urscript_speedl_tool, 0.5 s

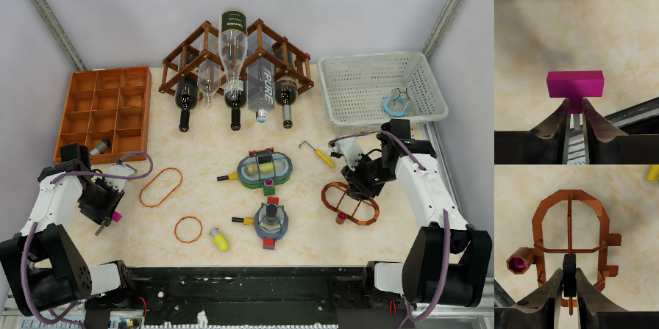R 239 856 390, -45 87 21, 55 8 83, 12. L -408 898 339, 8 99 13, 85 0 -53, 12. Camera 957, -3 87 48, 100 4 0

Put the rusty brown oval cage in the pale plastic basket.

speedl(in_tool([0.000, 0.002, -0.001, 0.00, 0.00, 0.00]), a=5) # right
rq_move(255) # right
speedl(in_tool([0.000, 0.000, 0.000, 0.00, 0.00, 0.00]), a=5) # left
rq_move(255) # left
